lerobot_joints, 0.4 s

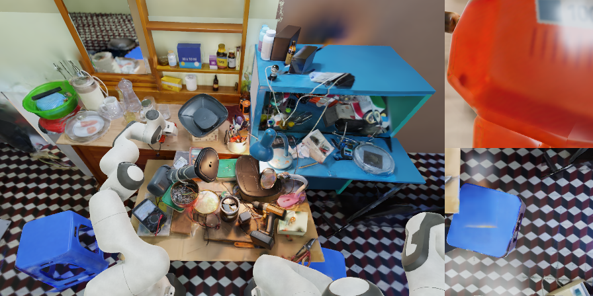R joints -17 -31 -57 -134 -28 113 -17, 71 -711 347, -1 0 -100, 6 -100 0, 23. L joints -149 -73 136 -57 56 135 34, 837 361 108, 36 5 -93, -4 -100 -7, 42. Camera -112 -23 1149, 63 0 -78, 2 -100 2
{"right_j1.pos": -17.2, "right_j2.pos": -30.8, "right_j3.pos": -57.4, "right_j4.pos": -133.9, "right_j5.pos": -28.3, "right_j6.pos": 113.2, "right_j7.pos": -17.3, "right_grip.pos": 29, "left_j1.pos": -149.4, "left_j2.pos": -73.5, "left_j3.pos": 136.1, "left_j4.pos": -56.6, "left_j5.pos": 55.8, "left_j6.pos": 135.2, "left_j7.pos": 33.9, "left_grip.pos": 54}

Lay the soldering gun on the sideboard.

{"right_j1.pos": -17.2, "right_j2.pos": -30.8, "right_j3.pos": -57.4, "right_j4.pos": -133.9, "right_j5.pos": -28.3, "right_j6.pos": 113.2, "right_j7.pos": -17.3, "right_grip.pos": 31, "left_j1.pos": -149.9, "left_j2.pos": -75.2, "left_j3.pos": 136.6, "left_j4.pos": -55.5, "left_j5.pos": 55.9, "left_j6.pos": 136.7, "left_j7.pos": 34.2, "left_grip.pos": 0}
